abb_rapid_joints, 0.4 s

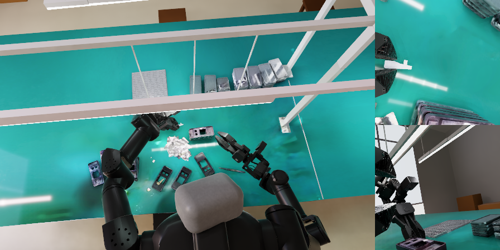R joints 11 -33 8 -95 -122 36 18, 443 -132 176, 72 69 9, -7 20 -98, 39. L joints -60 20 -72 -52 21 31 -45, 583 66 12, 16 -48 -86, -95 -31 -1, 13. Camera 59 43 1290, 38 -2 -93, -9 -100 -1
T_ROB_R: MoveAbsJ [10.9,-33.0,8.1,-95.0,-122.0,36.2,18.1], vmax, fine, tool0;
T_ROB_R: g_MoveTo 39.3;
T_ROB_L: MoveAbsJ [-60.3,19.9,-72.3,-51.8,21.2,30.7,-45.4], vmax, fine, tool0;
T_ROB_L: g_MoveTo 12.5;

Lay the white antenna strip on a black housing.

T_ROB_R: g_MoveTo 39.8;
T_ROB_L: MoveAbsJ [-61.4,22.8,-72.0,-58.6,22.2,35.8,-45.7], vmax, fine, tool0;
T_ROB_L: g_MoveTo 5.2;
